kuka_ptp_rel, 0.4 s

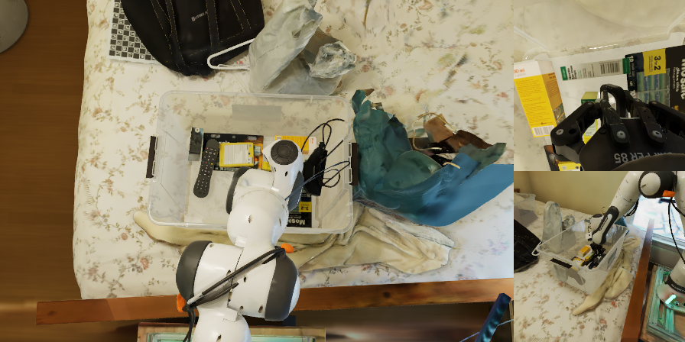R joints -5 38 -10 -120 -2 157 -91, 552 -170 36, -1 -12 -99, -99 16 -1, 30. Camera 251 -68 1423, 24 1 -97, 3 -100 0

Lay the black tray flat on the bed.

PTP_REL {A1 -0.43, A2 0.53, A3 0.33, A4 1.19, A5 0.10, A6 -0.74, A7 -0.39}
GRIP(0.3)
